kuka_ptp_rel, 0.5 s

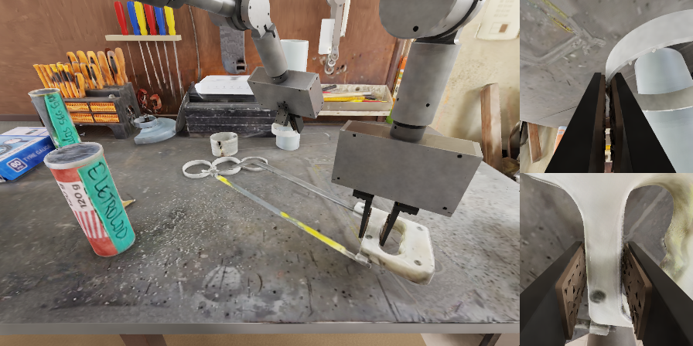R joints 86 77 -56 -106 5 -61 -105, 357 -182 61, 0 0 -100, -52 -85 0, 22. L joints -57 79 49 -64 13 -44 -5, 673 -101 112, 45 -35 -82, 61 79 -1, 2. Torso joints 0. Base. Head 0 32. Camera 76 -2 342, 85 0 -53, 0 -100 0

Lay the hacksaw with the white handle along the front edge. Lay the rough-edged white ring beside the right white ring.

R: PTP_REL {A1 -1.11, A2 -2.95, A3 2.93, A4 -0.59, A5 -3.68, A6 -0.38, A7 -9.28}
R: GRIP(7.4)
L: PTP_REL {A1 0.85, A2 0.35, A3 0.15, A4 -1.58, A5 0.35, A6 2.66, A7 -0.04}
L: GRIP(0.0)
